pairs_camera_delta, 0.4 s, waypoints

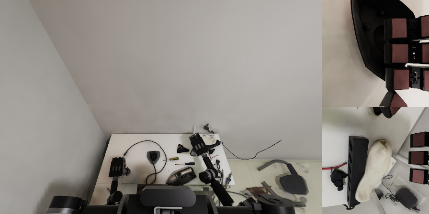R 316 368 1377, -70 9 71, 46 -70 55, 66, tips -27 91 162, -18 158 184, -23 181 160, -21 200 131. L -323 557 1344, 77 -17 62, 64 27 -72, 7, tips -15 -101 153, -28 -101 123, -34 -123 102, -37 -141 77. Camera 1410, -2 -68 -73

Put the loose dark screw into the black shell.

R: position x=+0 y=+0 z=+0 grip=-1 thumb thumb_x=+0 thumb_y=+0 thumb_z=+0 index index_x=+0 index_y=+0 index_z=+0 middle middle_x=+1 middle_y=+1 middle_z=+1 ring ring_x=+1 ring_y=+1 ring_z=+1 | L: position x=-19 y=-4 z=+4 rotation rx=+0.0 ry=-0.1 rz=+0.0 grip=-1 thumb thumb_x=+1 thumb_y=+0 thumb_z=+0 index index_x=+0 index_y=+0 index_z=+0 middle middle_x=+0 middle_y=+0 middle_z=+0 ring ring_x=+0 ring_y=+0 ring_z=+0
